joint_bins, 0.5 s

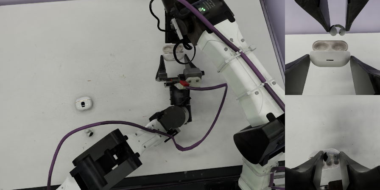R joints 22 123 124 -64 19 23, 469 -157 187, 54 -13 -83, -11 -99 9, 26. L joints -61 149 96 79 -57 24, 420 -143 144, 97 -2 24, -2 -100 -3, 68. Camera 135 -11 771, 27 -3 -96, -11 -99 0

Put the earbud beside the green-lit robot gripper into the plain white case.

128 108 88 153 125 123 63 128 128 127 127 129 128 81
